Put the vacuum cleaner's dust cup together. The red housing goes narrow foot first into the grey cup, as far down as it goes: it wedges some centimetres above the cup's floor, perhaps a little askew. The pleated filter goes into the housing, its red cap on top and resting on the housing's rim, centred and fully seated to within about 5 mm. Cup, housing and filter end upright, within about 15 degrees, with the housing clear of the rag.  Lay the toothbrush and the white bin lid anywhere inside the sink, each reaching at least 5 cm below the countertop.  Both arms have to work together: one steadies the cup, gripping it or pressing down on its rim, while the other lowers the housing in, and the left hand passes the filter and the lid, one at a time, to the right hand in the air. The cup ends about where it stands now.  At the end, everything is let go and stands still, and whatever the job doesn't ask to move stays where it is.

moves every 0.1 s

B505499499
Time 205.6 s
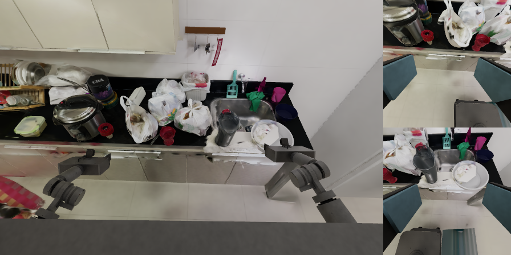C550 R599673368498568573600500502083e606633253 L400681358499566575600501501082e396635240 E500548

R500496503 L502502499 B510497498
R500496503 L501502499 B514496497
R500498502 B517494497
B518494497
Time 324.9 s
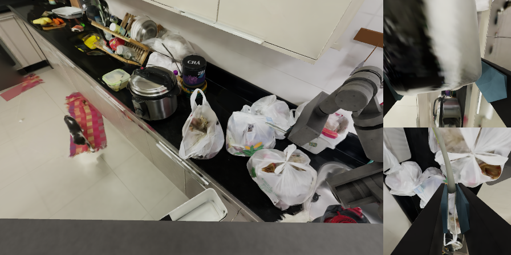C550 R591626348493597523437513423010e618601294 L486661285585500553500600501073e404626198 E500548

R557486506498515508500e522496495
R555490501498515508500
R557493496498516507500
R557498489498517506500
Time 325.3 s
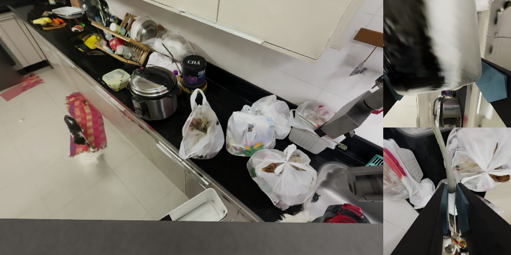C550 R612623348487597522422504438010e628600291 L486661285585500553500600501073e404626198 E500548

R556502485498517506500
R556504483498517506500
R556504482497517505500
R555504482497517505500e521498482
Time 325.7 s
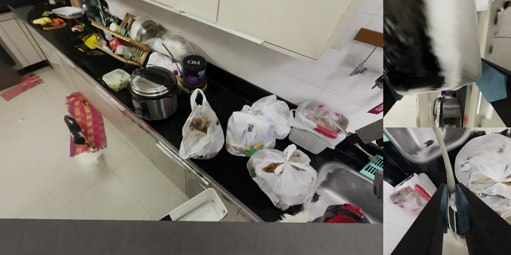C550 R637624340484596522409495459010e640600282 L486661285585500553500600501073e404626198 E500548

R555504482498517505500e520497483
R554504482498516505500
R555504482498516505500
R552505477497518504500
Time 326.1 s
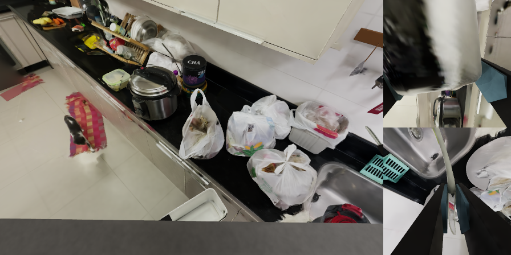C550 R661626332482596523402486484010e649597274 L486661285585500553500600501073e404626198 E500548

R549507471496519504500
R540510461492521500500
R532512453488523496500
R525512455489521495500
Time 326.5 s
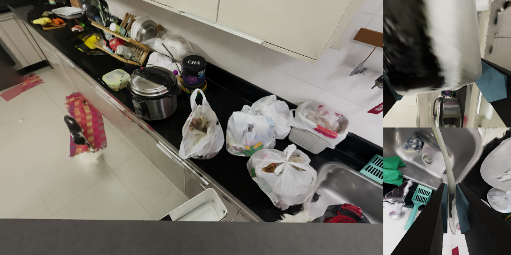C550 R679631314491598515403487522010e655598264 L486661285585500553500600501073e404626198 E500548

R521511457490519495500
R517510463491516496500
R514509468492514497500
R511507475494511498500
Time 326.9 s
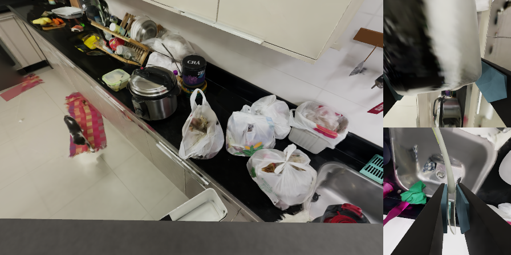C550 R686635298498600504411497546010e657600257 L486661285585500553500600501073e404626198 E500548

R509505480496508498500
R506503487497506499500
R504502492498503499500
R502500496
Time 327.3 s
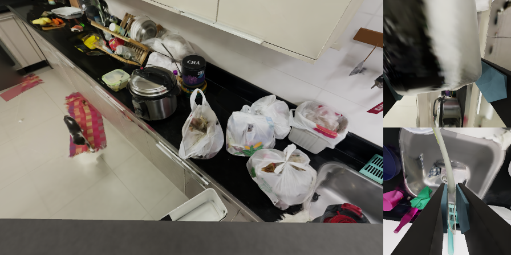C550 R689637293500600500415500552010e657601254 L486661285585500553500600501073e404626198 E500548

hold
hold
hold
Re507493489
Re515486478
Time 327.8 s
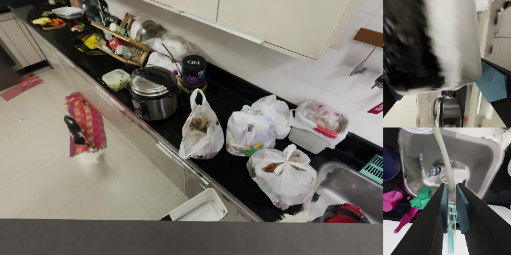C550 R689636293500600500415500553010e659599251 L486661285585500553500600501073e404626198 E500548

R501500498e516482476
Re517478475
R501500497e518473474
R501500497e518468473
